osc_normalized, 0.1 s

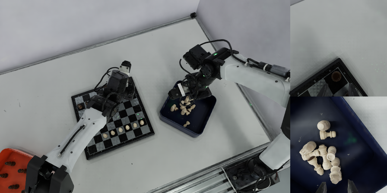R 342 -290 75, 3 13 -99, 100 -5 3, 29. L 492 -66 56, 59 -42 -69, -58 -81 -1, 26. Camera 127 -12 771, 36 -14 -92, -36 -93 0

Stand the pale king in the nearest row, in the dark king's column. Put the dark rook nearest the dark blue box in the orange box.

[0.000, 0.000, -0.015, 0.000, 0.000, 0.000, 0.36, 0.011, -0.009, 0.002, -0.008, -0.009, -0.002, 0.43]
